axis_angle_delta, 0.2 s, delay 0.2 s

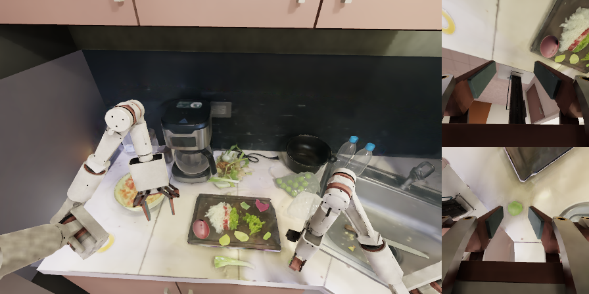R 348 -234 195, 0 0 -100, 81 -59 0, 44. L 421 181 326, -25 -8 -97, 28 -96 0, 63. Base. Camera 112 1 843, 77 0 -64, 1 -100 0

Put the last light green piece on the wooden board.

right position: -0.1 0.0 -2.6; rotation: -0.04 -0.84 -0.54 0.2; gripper: 4.5
left position: 0.0 0.0 0.0; gripper: 6.4
base: 0.0 0.0 0.0
